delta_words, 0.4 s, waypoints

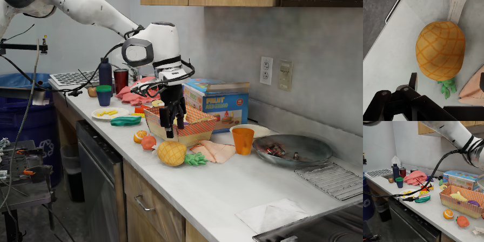R -18 399 1131, 11 99 -2, 38 -3 92, 82. Camera 508, 0 30 95, 100 0 0

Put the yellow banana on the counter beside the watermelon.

R left 13 up 44 away 172 tipaway 5 cw 1 close 1
